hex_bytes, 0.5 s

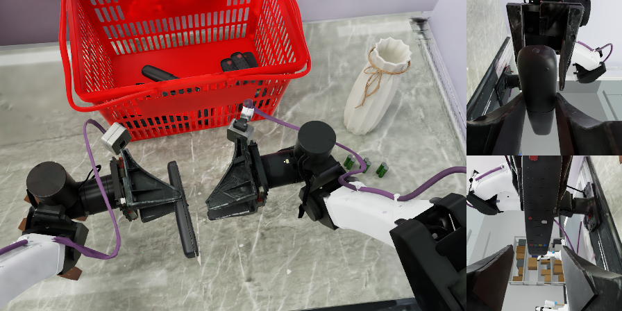R -36 659 237, -97 0 -23, -1 100 5, 56. L -96 661 253, 96 0 26, 0 -100 0, 35. Camera 870, 0 90 44, 100 0 0

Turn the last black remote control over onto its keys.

74E9638306979CB19265B82562B735A84B01357FFF
